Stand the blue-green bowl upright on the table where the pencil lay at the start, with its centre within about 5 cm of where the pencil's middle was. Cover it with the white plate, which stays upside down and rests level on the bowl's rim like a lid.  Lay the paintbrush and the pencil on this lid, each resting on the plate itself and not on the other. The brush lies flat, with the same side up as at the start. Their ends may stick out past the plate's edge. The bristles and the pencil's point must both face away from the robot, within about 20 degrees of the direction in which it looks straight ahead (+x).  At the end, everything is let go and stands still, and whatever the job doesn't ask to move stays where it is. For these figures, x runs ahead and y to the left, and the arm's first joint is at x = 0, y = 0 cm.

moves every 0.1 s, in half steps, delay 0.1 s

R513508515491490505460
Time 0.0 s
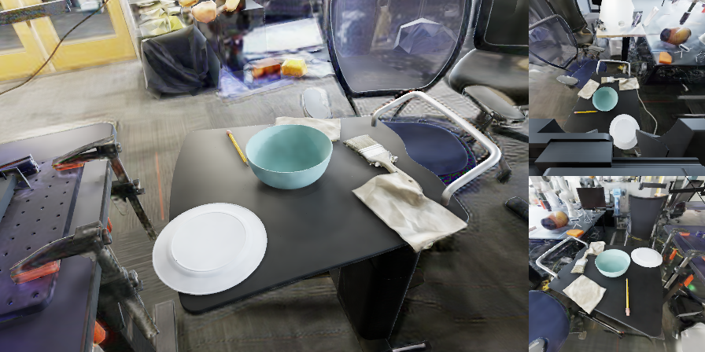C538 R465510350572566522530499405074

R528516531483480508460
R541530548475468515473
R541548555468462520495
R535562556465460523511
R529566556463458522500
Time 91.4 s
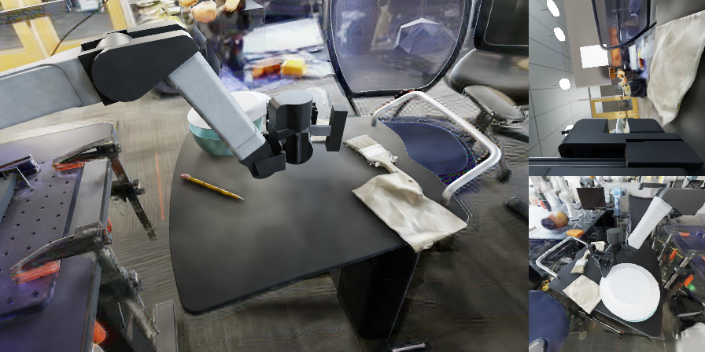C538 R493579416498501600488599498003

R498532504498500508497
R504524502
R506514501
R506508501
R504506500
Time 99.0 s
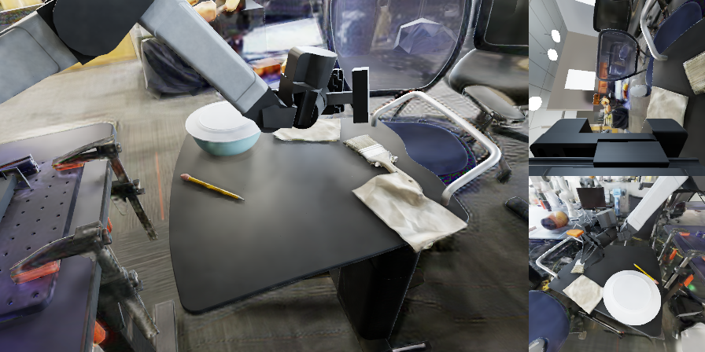C538 R515572417535520591509597476039

R551530491460530468500
R550526488460528468500
R547530480457528469500
R544536472456528472500
R540540466453528473500
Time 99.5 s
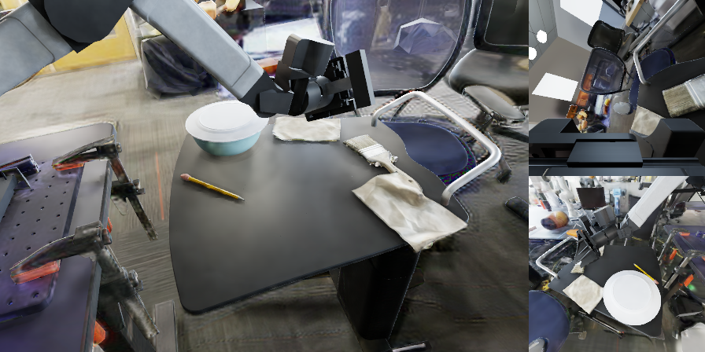C538 R523575416555529578522585453050

R538540462452526475500
R535540459449526476500
R532538455449524478500
R528536451448524480500
R525536448447522481500
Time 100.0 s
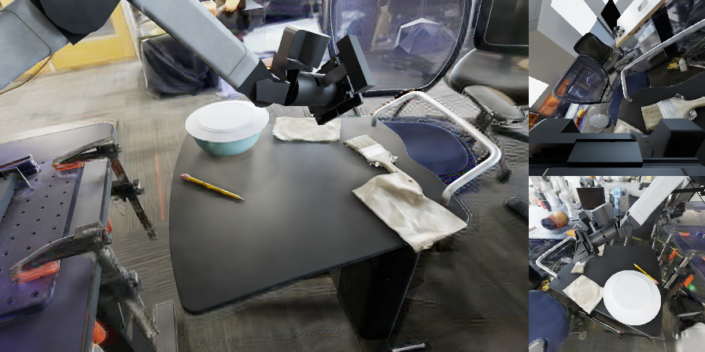C538 R531579410572536559526565429050

R520536443444522482500
R517534441443522484500
R514534438442522486500
R509532438443520489500
R503528451456514495500
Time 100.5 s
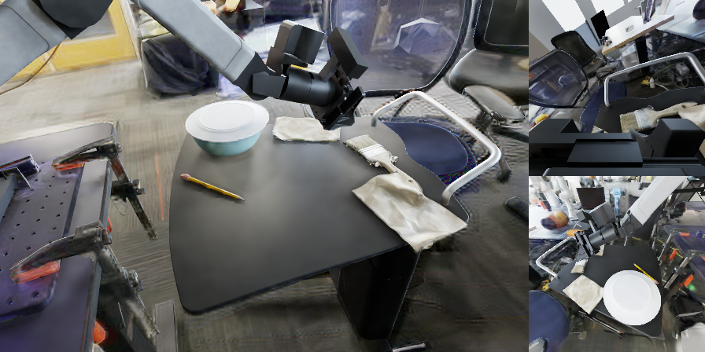C538 R535582402583541538523537410050

R500526453460512496500
R498522457463512498500
R496520461466510497500
R496520467470508499500
R494518471473506501500
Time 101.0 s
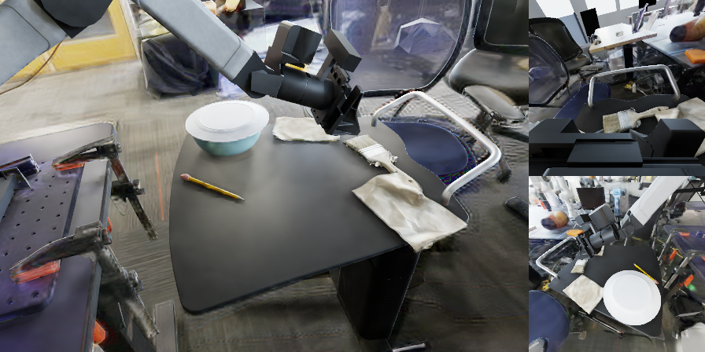C538 R537584395587543522517515403050

R493518472475506501500
R493518472475506501500
R492518474476506500500
R492518481481504502500
R491518487488504503500
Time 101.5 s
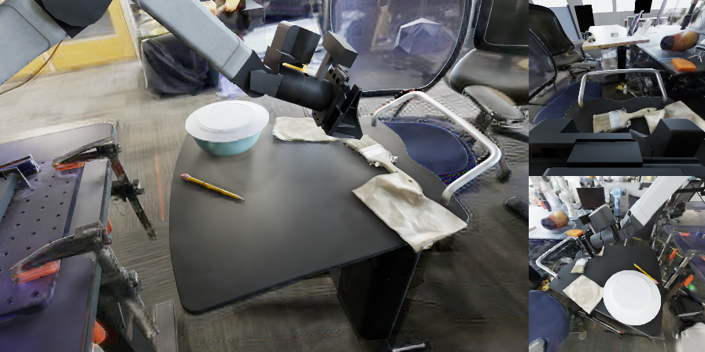C538 R537585391589543514514503401050

R489518490491502505500
R490518493493500506500
R489518495493500506500
R488518497495500506500
R490516498496500505500
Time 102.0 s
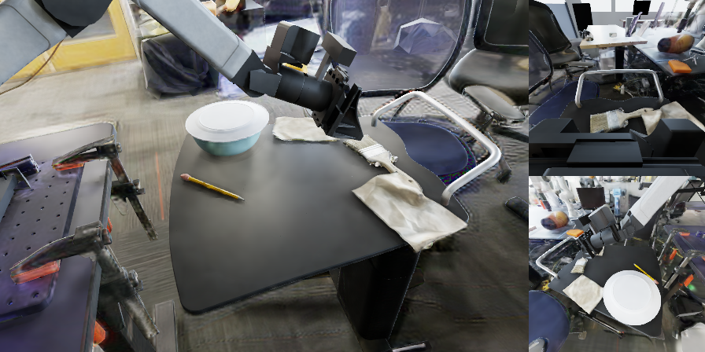C538 R537585390589543511513500401050

R492514498
R495512497
R496508498
R499504497
hold
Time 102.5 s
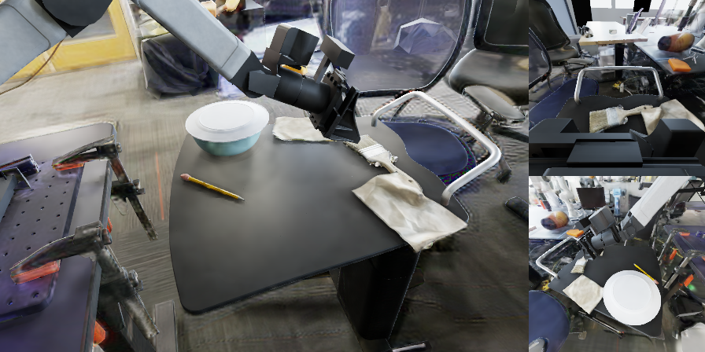C538 R536586390589545511513498401050

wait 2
R518508509
R535514519501500498500
R550518526
R548534525499500497500
R528554515
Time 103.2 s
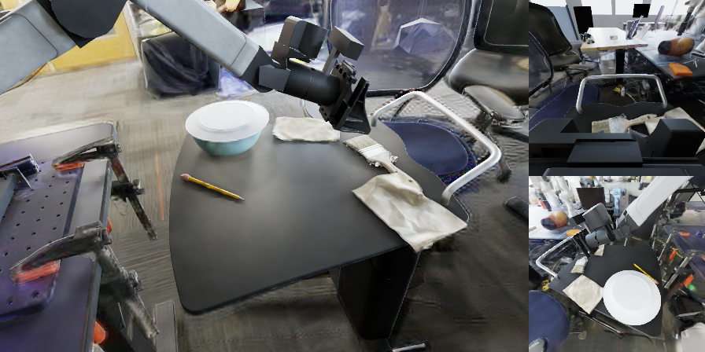C538 R543583393591541512513500401050

R515566510495500506500
R510566507494498508500
R510558507495498506500
R510550507
R510546507
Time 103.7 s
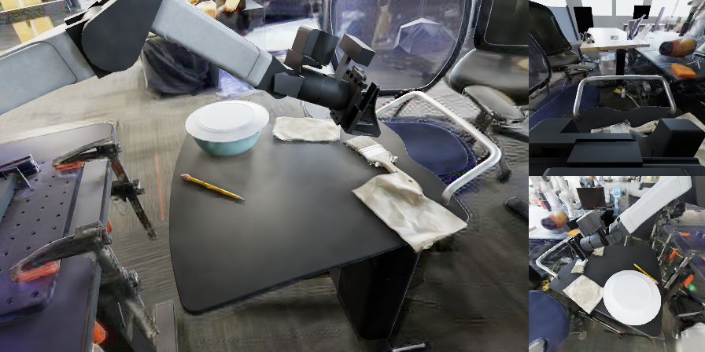C538 R548587395591540512513499401050

R508548506
R505554504
R499560502
R496562500497500505500
R494560499497500505500
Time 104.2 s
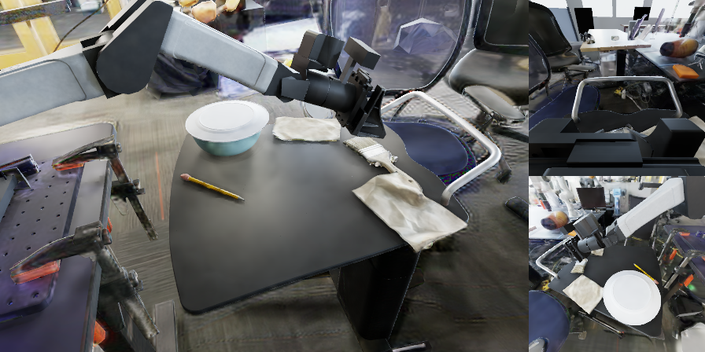C538 R551590397591540512513499401050

R494556499
R496550500
R497544501
R497544501
R496546500
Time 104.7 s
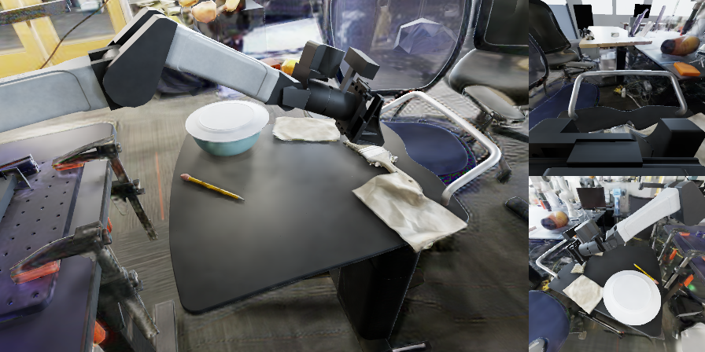C538 R551594397591540512513498401050

R492550498
R490554498
R492548498
R494542499
R494534499
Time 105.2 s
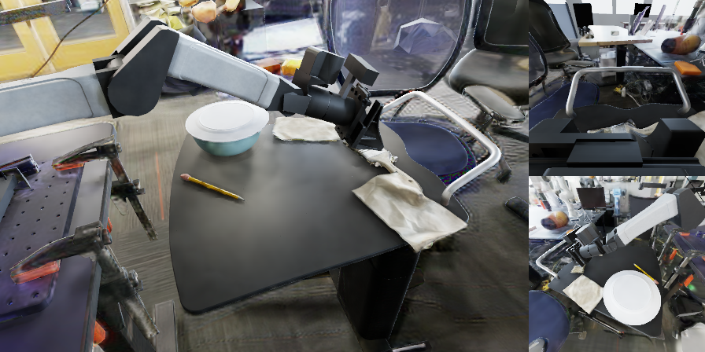C538 R551597397591541511513498401050

R494530499
R494530499
R494530499
R494528499
R494522499
R494516499
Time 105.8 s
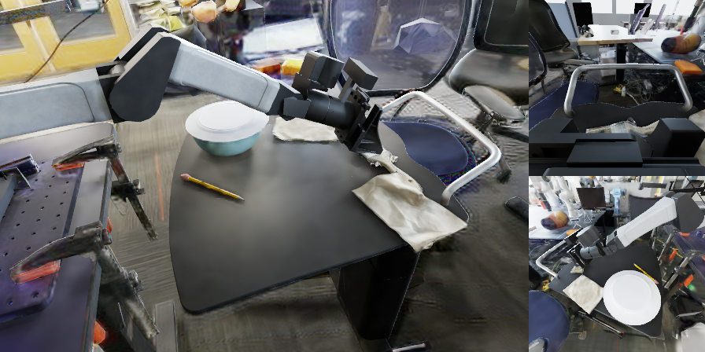C538 R551599397591541511513498401050

R494516499
R494516499
R494516499
R494516499
R495516497
R495514497
